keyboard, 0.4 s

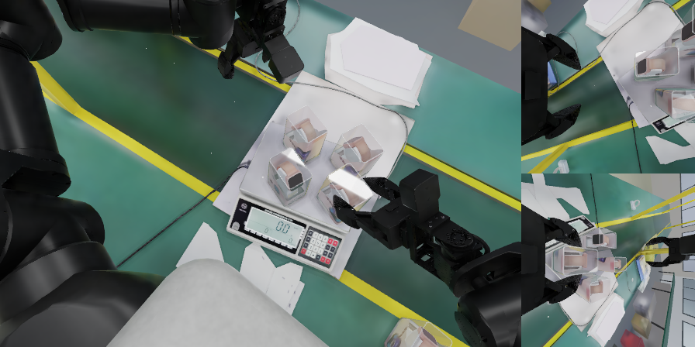R 187 644 213, -39 65 65, 86 0 51, 67. L -31 611 496, -12 98 18, -86 -1 -52, 84. Camera 884, 0 93 36, 100 0 0

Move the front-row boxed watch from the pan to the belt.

R> d46 r1 s10 e8 x14 L> x1
